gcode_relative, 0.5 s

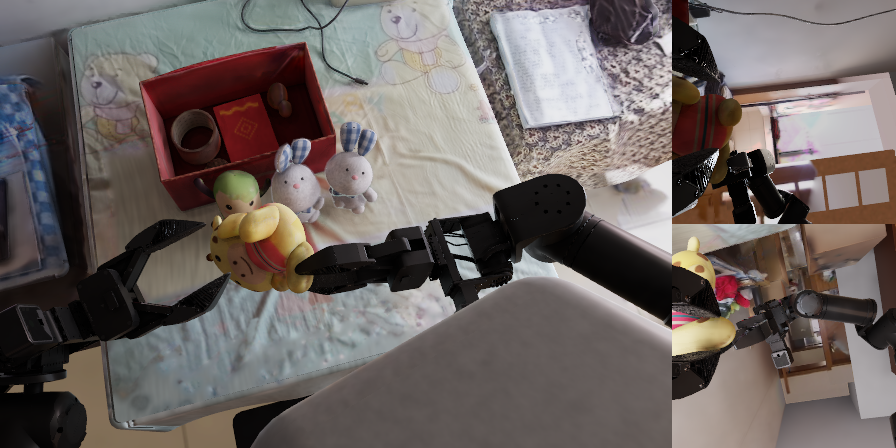R 304 42 217, 6 99 14, 20 -15 97, 31. L 355 141 250, 23 -96 15, -96 -25 -13, 66. Camera 150 38 868, 31 -8 -95, -25 -97 0

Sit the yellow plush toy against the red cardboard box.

T1 G91 G1 X0.2 Y-0.9 Z0.1 A0.0 B0.0 C0.0 S0.0
T2 G91 G1 X0.1 Y-0.4 Z0.3 A0.0 B0.0 C0.0 S65.4
